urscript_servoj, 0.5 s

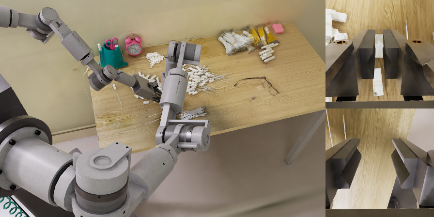R joints 156 -92 -109 -43 24 102 53, 509 -118 127, 1 0 -100, -31 -95 0, 33. L joints 29 92 19 -50 -22 41 -98, 600 21 19, 61 -23 -76, -36 -93 -1, 7. Camera -33 -652 1188, 40 43 -81, 73 -68 0
servoj([2.7176, -1.6134, -1.8954, -0.7522, 0.4129, 1.7821, 0.9215]) # right
rq_move(141) # right
servoj([0.5132, 1.5996, 0.3267, -0.8760, -0.3850, 0.7133, -1.7022]) # left
rq_move(230) # left

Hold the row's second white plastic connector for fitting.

servoj([2.7112, -1.6167, -1.8987, -0.7530, 0.4130, 1.7820, 0.9195]) # right
rq_move(138) # right
servoj([0.4820, 1.5232, 0.2828, -1.1041, -0.3502, 0.8658, -1.7244]) # left
rq_move(255) # left
